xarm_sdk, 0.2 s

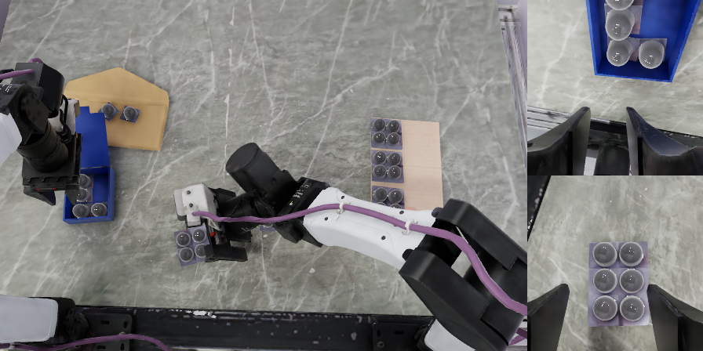R 163 87 64, -26 81 -53, 96 27 -5, 67. L 222 330 98, -2 13 -99, 12 -98 -14, 29. Camera 15 -10 833, 33 0 -94, 3 -100 1
right.set_servo_cartesian([163.0, 86.9, 64.5, -174.4, -58.2, 101.2])
right.set_gripper_position(660)
left.set_servo_cartesian([222.2, 329.6, 98.0, -172.2, 0.4, 7.1])
left.set_gripper_position(291)

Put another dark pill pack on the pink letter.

right.set_servo_cartesian([167.4, 99.4, 65.7, -179.2, -59.6, 104.2])
right.set_gripper_position(670)
left.set_servo_cartesian([222.2, 329.6, 98.0, -172.2, 0.5, 7.1])
left.set_gripper_position(283)
